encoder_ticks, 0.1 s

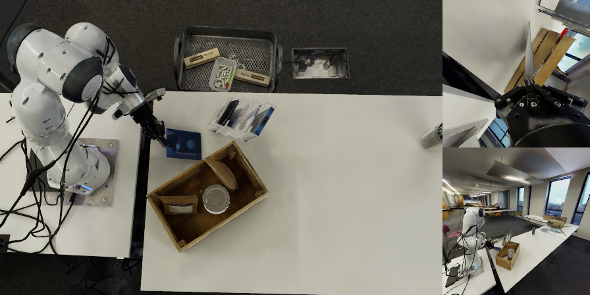R joints 39 13 20 -161 -70 111 -122, 269 94 93, 58 -67 -47, 63 0 78, 1. Camera 485 -289 1517, -1 26 -97, 100 4 0
2490,2202,2281,214,1247,3316,657,1

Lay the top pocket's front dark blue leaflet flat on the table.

2490,2202,2281,214,1247,3316,657,16
